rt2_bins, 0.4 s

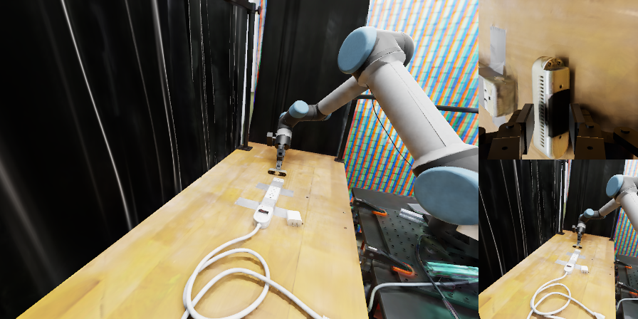R 543 -260 31, -9 76 -65, 7 -64 -76, 28. Camera 411 588 423, 33 -85 -40, -92 -38 4

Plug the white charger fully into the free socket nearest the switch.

0 133 128 145 110 125 128 74
